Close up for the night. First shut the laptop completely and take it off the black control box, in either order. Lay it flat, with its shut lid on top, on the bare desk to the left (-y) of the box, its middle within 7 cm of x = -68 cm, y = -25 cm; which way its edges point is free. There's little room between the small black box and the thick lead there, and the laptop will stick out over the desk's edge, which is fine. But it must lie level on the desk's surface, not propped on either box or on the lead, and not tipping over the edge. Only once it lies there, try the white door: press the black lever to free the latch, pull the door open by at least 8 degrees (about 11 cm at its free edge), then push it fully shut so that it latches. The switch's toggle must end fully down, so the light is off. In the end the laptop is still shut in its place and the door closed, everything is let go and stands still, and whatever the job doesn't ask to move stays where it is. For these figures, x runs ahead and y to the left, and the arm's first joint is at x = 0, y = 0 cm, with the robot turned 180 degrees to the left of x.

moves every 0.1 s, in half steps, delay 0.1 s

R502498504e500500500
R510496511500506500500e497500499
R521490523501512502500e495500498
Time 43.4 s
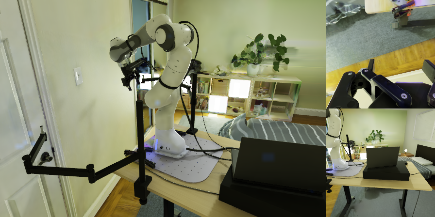C522 R453608601533594508445526421084e515515516

R537482537501520502500e489498497
R555472555504530503500e485498497
R569460568504538503500e480498497
R587452577505546504500e474498498
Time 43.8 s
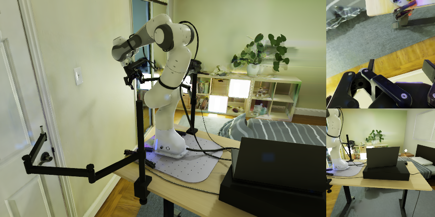C522 R459606607532595505436526427084e514515515

R605446581504552503500e471496501
R624440583504560503500e466496504
R641436581504564503500e463494510
R658432576504570503500e460494514
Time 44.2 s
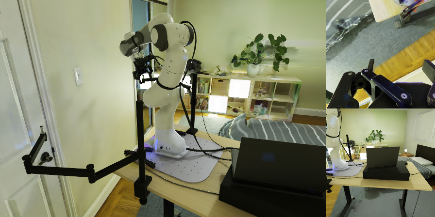C522 R477599619531595501419527447084e511515514

R676430567502574504500e461494520
R693426556503580505500e461494525
R707424539504582507500e463494528
R720420521505586506500e466494531
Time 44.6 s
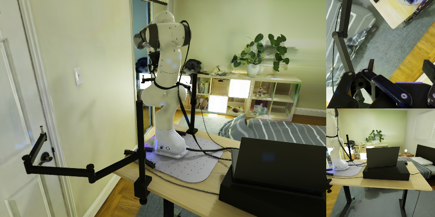C522 R506590628528596494405527482084e507514514

R732418500505588506500e471494535
R738416476506590503500e475494540
R740416450506592503500e481494541
R738414425507594505500e486496543
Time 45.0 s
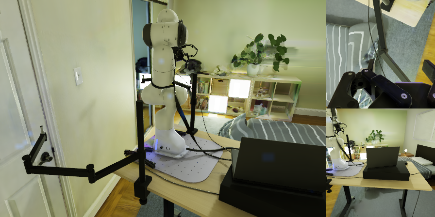C522 R544578625523596488407526525084e503514516

R734414400509594504500e492496545
R727414374509594504500e498496544
R715416349508592503500e504496543
R697418328508592503500e510496542
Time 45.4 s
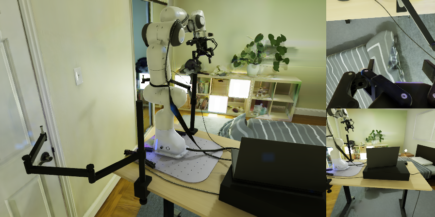C522 R580567606517597484428523566084e501514520

R677418310510590502500e516498539
R654420297510590502500e521498536
R631422286509588500500e525498532
R607424280509584500500e530498527
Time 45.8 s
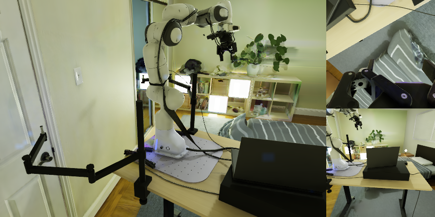C522 R607556574511598482465520591084e501513523

R585428281509582500500e532500524
R563432283509578500500e534500518
R544436288508574498500e536500513
R526440298508570498500e536500508
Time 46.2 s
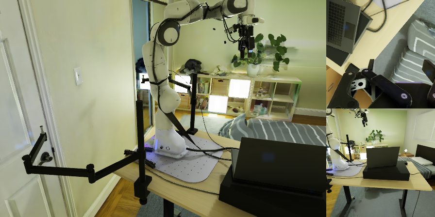C522 R618547538507598482503518598084e503513525

R509444313508564498500e534500505
R497448328508560498500e533500503
R488452346506554499500e532502501
R483458367506548499500e531502500
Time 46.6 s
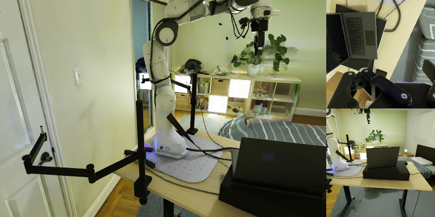C522 R618540508504598483533515593084e505513525

R480462391506542499500e530502498
R481468415506534499500e528502497
R484474438504526500500e523502497
R490480463504518500500e521502498
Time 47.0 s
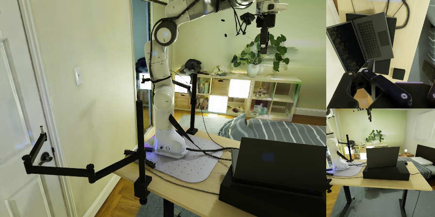C522 R615536492503599483549513586084e506513525

R496486484504512503500e520502499
R499490498504508503500
R500492504504506503500
R500492504504504503500
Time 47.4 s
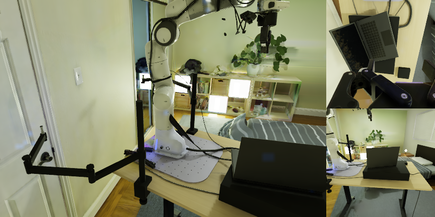C522 R615535489502599483552513584084e507513525

R500492504504504503500
R499492503
R501492502
R501494502
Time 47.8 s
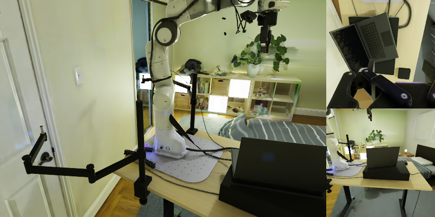C522 R614534490501599484553513584084e508513525

hold
hold
hold
hold
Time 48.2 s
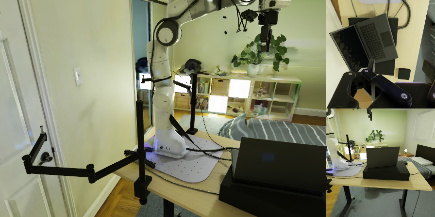C522 R615534490501599485554513583084e509513524

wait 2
R503506492e496500500
R513518473501496497500e498500496
R531538441501490493500e502500490
R550564405502482490500e505502484
R562590367500476487500e506502477
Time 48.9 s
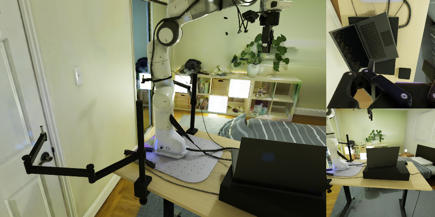C522 R617536485503599485553511584084e510514523

R561614336498470483500e507502474
R555628314495468482500e505502470
R539638305491466482500e502504470
R517640298486466482500e501504470
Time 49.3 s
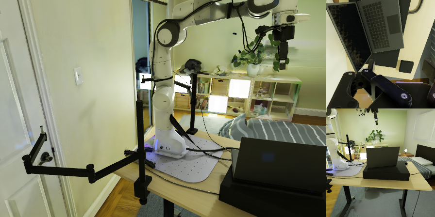C522 R626552457511598485543509590084e513514519

R498638303482466482500e497502472
R479632315480468483500e492502475
R462622331477470485500e491502478
R450608350476474488500e488502481
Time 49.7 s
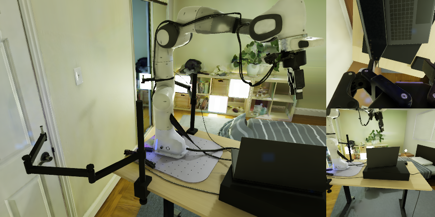C522 R623571425520595478533515593084e515515515

R448592378477476490500e488500486
R456572410480480492500e487500489
R469550444486484494500e487500493
R484530474491486496500e487498497
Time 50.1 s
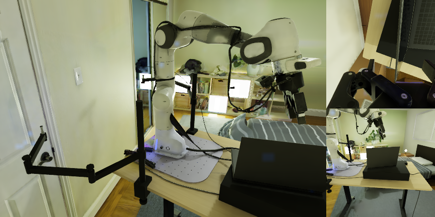C522 R615583407524592470528522593084e516516512

R500516496494488497500
R508510507495488496500
R512508510495490496500
R509510509495490496500
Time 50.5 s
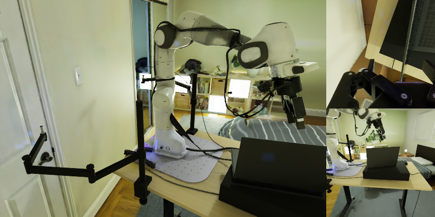C522 R614583406525592470527523593084e516516512

R506510508496492497500
R502510508496492497500
R499506507
R499500507
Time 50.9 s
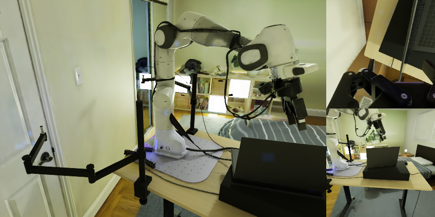C522 R615585406527591469524525594084e515516512

R497496506
R497494506
R497494504
hold
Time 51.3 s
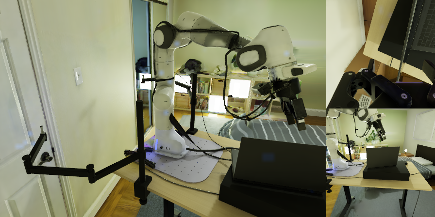C522 R615585407528591469523525594084e514515512

hold
hold
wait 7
R500526500503502501500
R503550505506502499500
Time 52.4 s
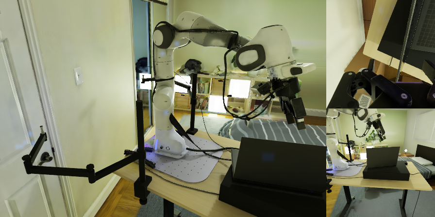C522 R615585407528591469523525594084e514515512

R503578510509502500500
R508594512512502496500
R509590509511502494500
R512578519511500494500
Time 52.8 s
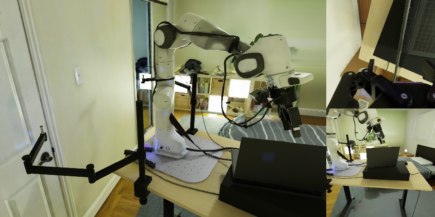C522 R615596410527593474523520595084e516516512

R512564528510500493500
R518546543510500493500
R523532558512500492500
R526524568512502492500
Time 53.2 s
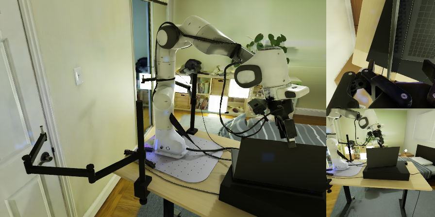C522 R616605415527594477522517596084e518516512

R526518572512504489500
R517508554511504490460
R508502541509504491460
R504502534510504493460
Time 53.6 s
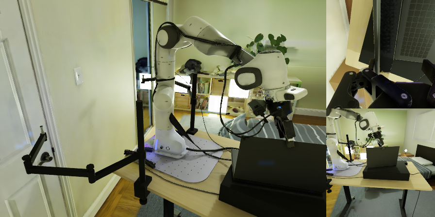C522 R618607420528594479523515596072e518516513

R505504531508504494460
R506506529508504494460
R506508529508502494460
R506506524506502495460
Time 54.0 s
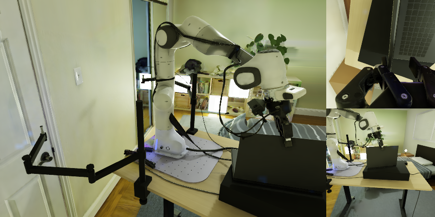C522 R619607422529594481524513596033e516516513

R504502516504502495467
R501498506501502497476
R500498500500500500486
R498498496500500500493
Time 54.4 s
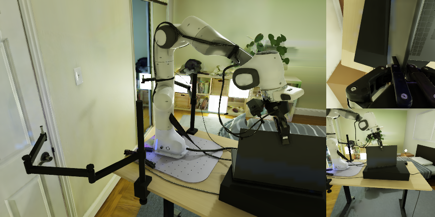C522 R619608424531593482524510596007e515515513

R498498496500500500493
R498498496500500500493
R498498496
R498498496
R498498496
R498498496
R501474502
R501452506498500501493
R504422516495500503493
R507394526492500502493e436494497
R510366537491500500493e422494497
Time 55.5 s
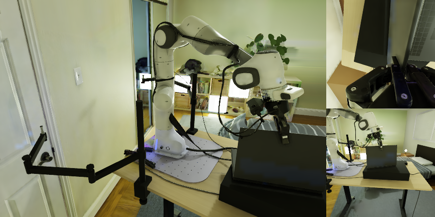C522 R619606426529594481524512596007e513515513

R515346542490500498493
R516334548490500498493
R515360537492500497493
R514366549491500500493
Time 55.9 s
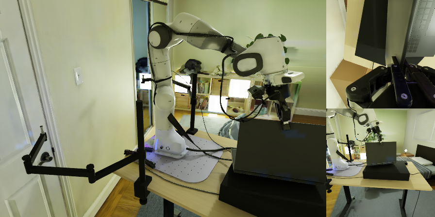C522 R622589433530593478524515596001e505514514

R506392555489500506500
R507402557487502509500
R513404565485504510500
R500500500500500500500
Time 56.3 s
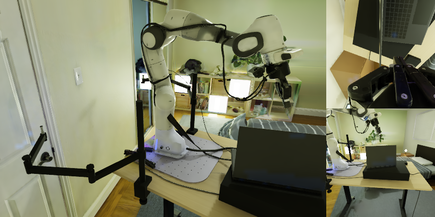C522 R624574444532592476523517596000e498514514

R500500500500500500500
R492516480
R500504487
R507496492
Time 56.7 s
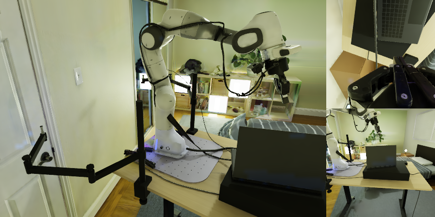C522 R624574445531592478524515596000e496514515

R507496492
R507498492
R506498490
R503512476494498501540
R499528460490498503540
R495548446489500506540
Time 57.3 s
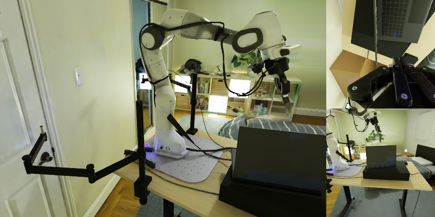C522 R624575445532592477523516596011e497514514

R492560437486502507540
R492568432484502508540
R491570430484502508537
R491570435488500508529
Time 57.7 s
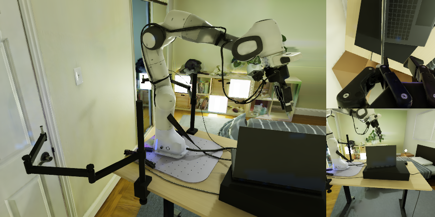C522 R623583438531591474523520595048e499514514

R490570438490500507519
R489572445494500505510
R491574453497502504500
R494576458501502502500
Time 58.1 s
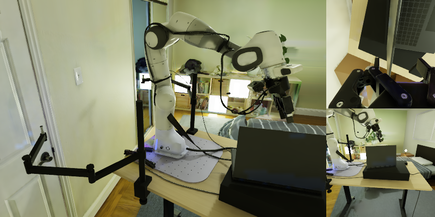C522 R622593432529591472523522595067e504514513

R495576460503500501500
R496572462504500500500
R496566466
R498554470
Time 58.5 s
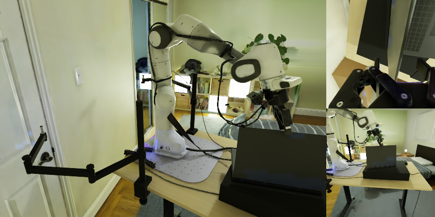C522 R621603428530592475523519595067e509515513

R500536478501500502460
R501520484499500503460
R502510486499500503460
R503504487498500501460
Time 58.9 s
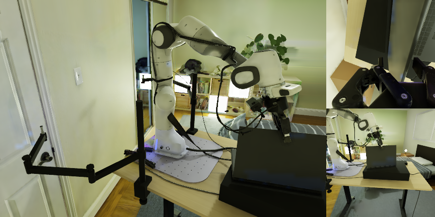C522 R620607427530592475523518596045e512515513

R503504487498500501460
R503504487498500501465
R503504487498500501474
R501502488498502501484
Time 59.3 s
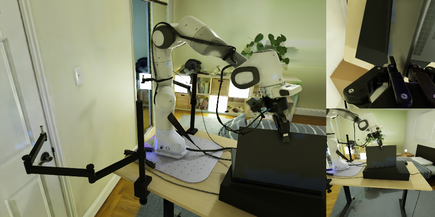C522 R621607427530592476523518596007e512515513

R501502488496502502493
R501502488496502502494
R501502488496502502494
R501502488
R501502488
R501502488
R501502488
R501488488
R502476490
R503464492
R503452494
R503452494
R502452495
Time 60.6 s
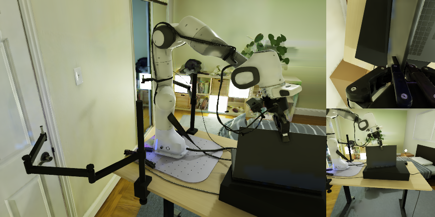C522 R621607427530592476523518596007e512515513

R503452494
R503452494
R503452494
R503452494
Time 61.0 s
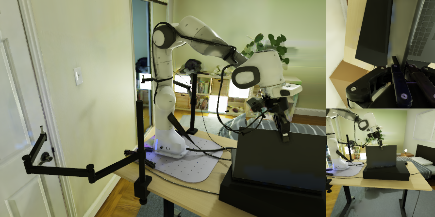C522 R620607427529593476522518596007e512515513

R504452495
R504458495
R501466497
R496476497
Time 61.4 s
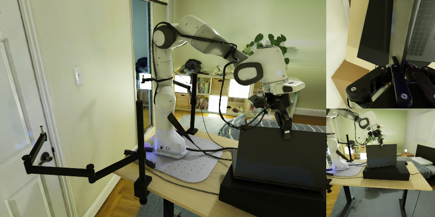C522 R621603427527593474523520595007e512515513

R496486497
R499492498
hold
R503504501
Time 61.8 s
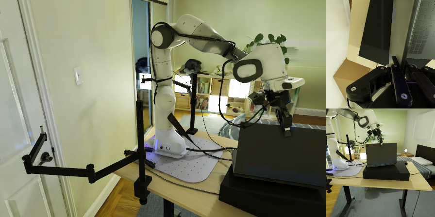C522 R621600426529592474524519595007e510515513

R503506501
R503506501
R503506501
R503506501
R503506501
R503506501
R503506501
R504486512502498499493
R507468521
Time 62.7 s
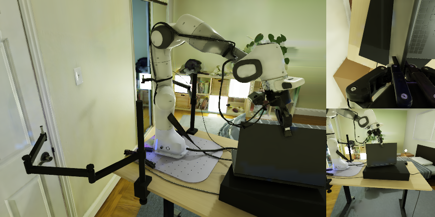C522 R621600426529592474524519595007e510515513

R509442531
R509422540
R508402550503502501493
R505392558504504503493
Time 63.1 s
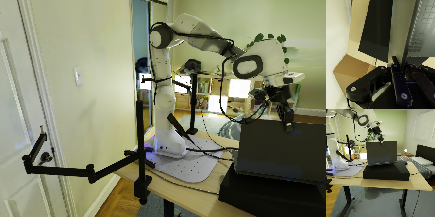C522 R623593429531591473521522595007e506514513

R505388567504506503493
R505388571506506503493
R506394578505506504493
R508400581503506505493
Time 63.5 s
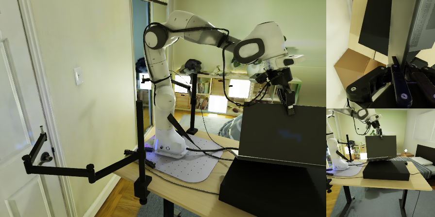C522 R625578437532591472521523595007e500514515

R512408588501508506493
R513414590501508506493
R516418593501508506493
R520420595499506507493
